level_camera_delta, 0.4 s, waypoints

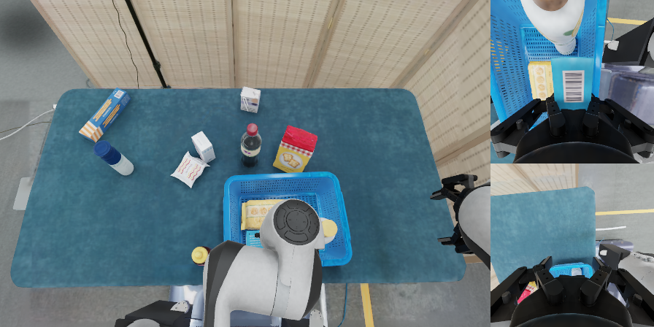R 429 549 91, 0 100 0, -9 0 -100, 84. L 84 711 54, 0 100 -1, 3 -1 -100, 52. Camera 848, 2 93 36, 100 -2 0

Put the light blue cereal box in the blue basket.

R500500501500500500501 L498506504502500500460
